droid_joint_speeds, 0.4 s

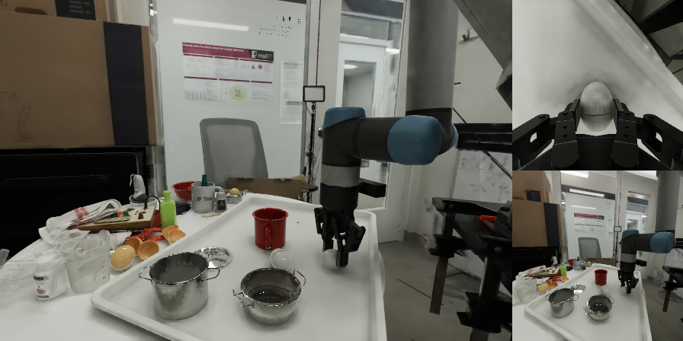R joints -211 -57 151 -183 -90 105, 332 -42 38, 0 1 -100, -69 72 0, 36. Camera 296 481 309, 38 -91 -18, -92 -39 0

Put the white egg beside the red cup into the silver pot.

[0.17, -0.50, -0.08, 0.58, -0.01, -0.20, 0.99]
